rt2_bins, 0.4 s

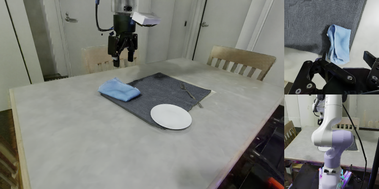R 644 217 141, -1 0 -100, -39 92 0, 88. Camera 186 518 314, 66 -58 -48, -63 -77 7

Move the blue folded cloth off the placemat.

0 132 128 117 128 128 128 0
